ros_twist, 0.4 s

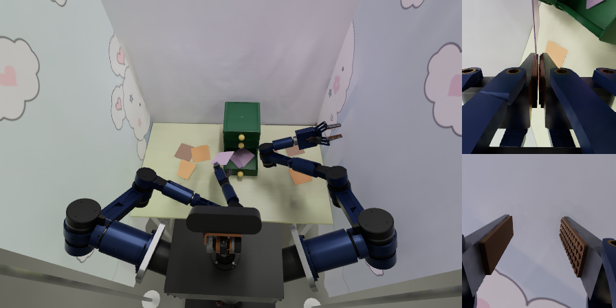R 526 -457 342, 12 -95 27, -45 -30 -84, 46. L 430 80 171, 82 31 -48, -36 -38 -85, 1. Camera -187 -29 1282, 52 3 -85, 4 -100 -1

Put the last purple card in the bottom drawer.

right_twist: {linear: {x: 0.000, y: 0.000, z: 0.000}, angular: {x: 0.00, y: 0.00, z: 0.00}}
right_gripper: {position: 0.045}
left_twist: {linear: {x: 0.025, y: -0.020, z: -0.013}, angular: {x: 0.06, y: 0.06, z: -0.15}}
left_gripper: {position: 0.000}
